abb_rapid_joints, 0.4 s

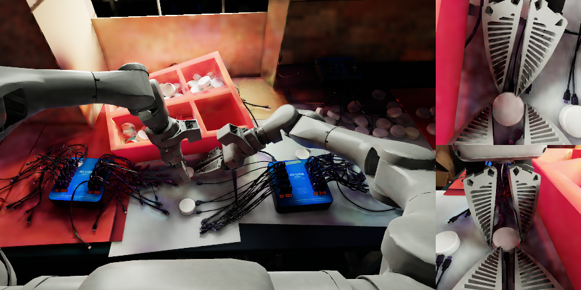R joints -26 -38 -85 -67 40 4 55, 516 37 34, -5 80 -59, 100 6 0, 16. L joints -9 35 113 -95 -63 55 -27, 510 78 34, 4 -17 -98, -97 -24 0, 47. Camera -34 -32 801, 65 0 -76, -2 -100 -2
T_ROB_R: MoveAbsJ [-25.8,-38.4,-85.3,-66.6,40.3,4.4,55.3], vmax, fine, tool0;
T_ROB_R: g_MoveTo 15.8;
T_ROB_L: MoveAbsJ [-8.9,34.6,112.6,-94.5,-62.5,54.8,-27.3], vmax, fine, tool0;
T_ROB_L: g_MoveTo 47.1;

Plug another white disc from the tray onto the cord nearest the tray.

T_ROB_R: MoveAbsJ [-26.0,-38.9,-85.2,-66.5,40.6,5.0,55.9], vmax, fine, tool0;
T_ROB_R: g_MoveTo 14.9;
T_ROB_L: MoveAbsJ [-8.9,34.6,112.7,-94.4,-62.4,54.8,-27.3], vmax, fine, tool0;
T_ROB_L: g_MoveTo 36.5;
